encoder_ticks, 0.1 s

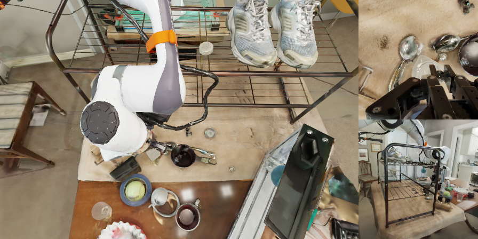R joints -8 56 5 -70 1 112 18, 685 -24 123, -24 12 -96, 39 92 2, 17. Camera 908 65 739, -45 0 -89, 0 100 0
1958,2685,2110,1250,2059,3324,2248,17

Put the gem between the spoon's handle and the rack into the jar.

1957,2659,2103,1217,2050,3334,2244,0
